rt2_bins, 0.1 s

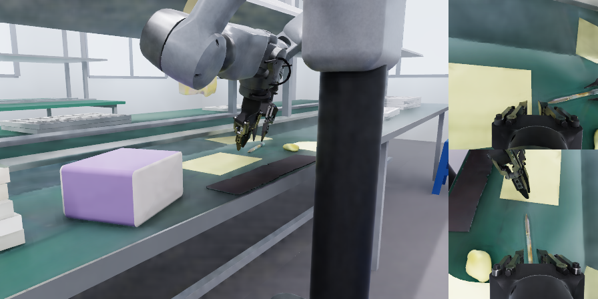R 347 -208 34, -9 45 -89, 98 18 -1, 27. L 319 -72 31, 41 -27 -87, -1 -96 29, 23. Camera -262 771 210, 59 -78 -18, -80 -60 0

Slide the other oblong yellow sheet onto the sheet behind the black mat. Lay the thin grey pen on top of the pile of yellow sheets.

0 137 120 132 129 127 103 162 129 121 132 132 120 108 174
